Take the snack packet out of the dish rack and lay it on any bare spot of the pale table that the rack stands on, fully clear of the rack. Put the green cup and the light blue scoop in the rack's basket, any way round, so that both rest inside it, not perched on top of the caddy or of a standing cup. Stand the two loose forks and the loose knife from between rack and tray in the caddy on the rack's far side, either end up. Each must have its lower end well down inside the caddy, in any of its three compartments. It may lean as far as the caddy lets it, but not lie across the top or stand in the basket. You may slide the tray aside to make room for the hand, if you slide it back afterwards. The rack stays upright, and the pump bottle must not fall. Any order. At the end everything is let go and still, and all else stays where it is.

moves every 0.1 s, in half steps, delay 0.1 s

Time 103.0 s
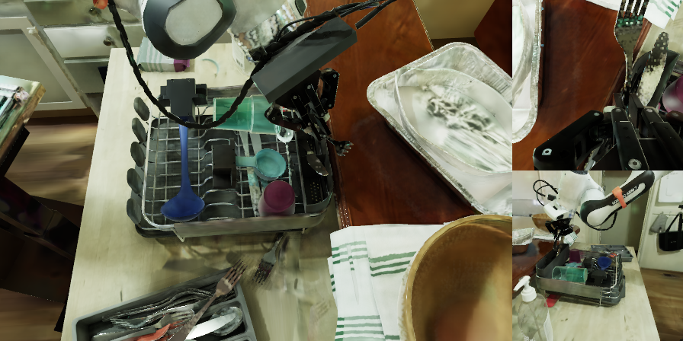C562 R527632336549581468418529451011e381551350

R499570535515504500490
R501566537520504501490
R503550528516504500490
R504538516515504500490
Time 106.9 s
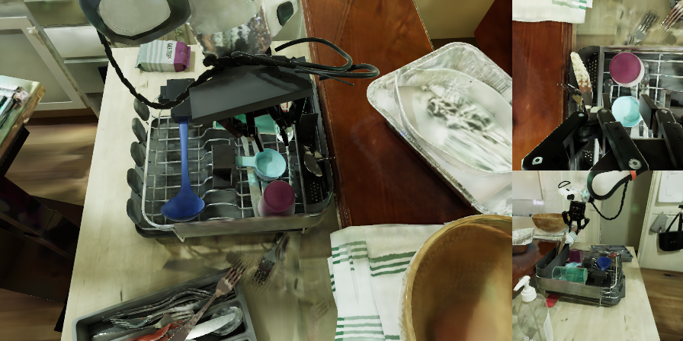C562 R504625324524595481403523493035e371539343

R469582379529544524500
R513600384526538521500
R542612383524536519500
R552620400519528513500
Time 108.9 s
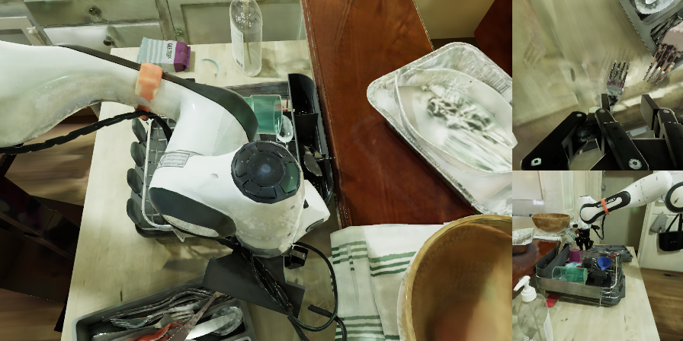C562 R503669292501600499405501531037e389578326

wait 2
R503520497498504500500
R506540493498508500500
R508556492496510499500
R511566490494508499500
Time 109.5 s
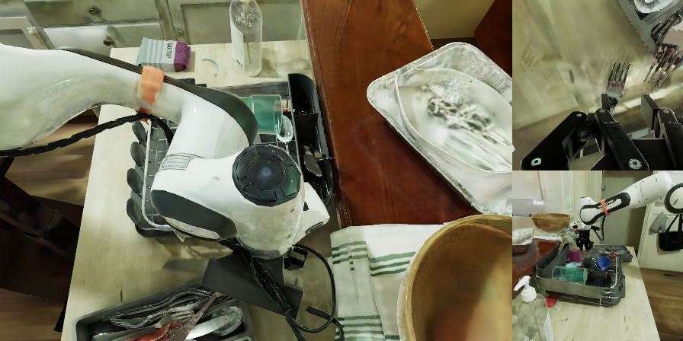C562 R503671292501600499406501534037e389580326

R508566492494506499500
R506560493494502499500
R501548494494500499500
R500540494494500499500
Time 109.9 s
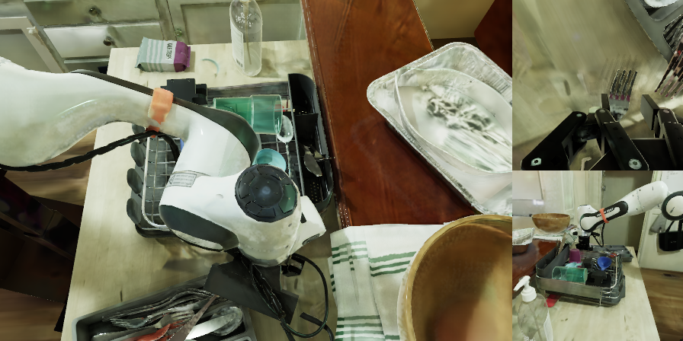C562 R503682292501600500407501537037e390586326

R500524494494500499500
R500512494
R500506494
R500506494
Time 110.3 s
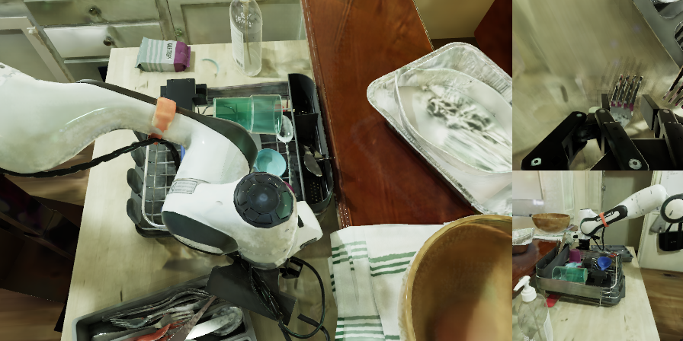C562 R503686292502600500407502537037e390588326

R498510493
R498514493
R500516494
R500516494
R500510494
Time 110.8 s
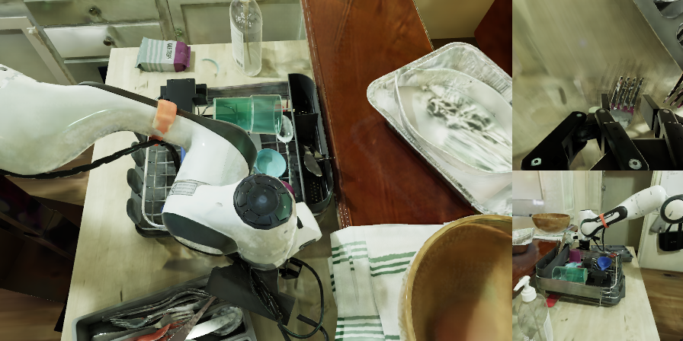C562 R503687292502600500407502537037e390589325

R502506492494498500500
R502502492494498500500
R502500492494498500500
R500500494494498500500
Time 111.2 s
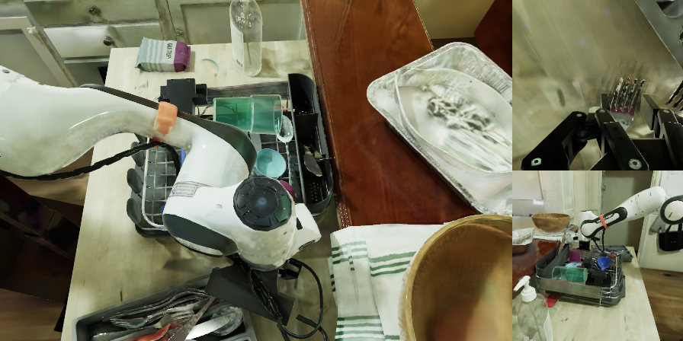C562 R503688292502600500407502537037e390590325

R500500494494498500500
R500500494
R501500496
R499498498
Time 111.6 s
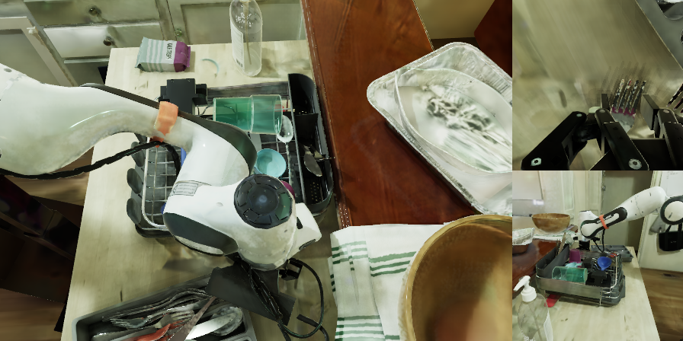C562 R503688292502600498407502537037e390590326

R499496498
R497496497498500500463
R497496497500500500463
R494496499500500502465
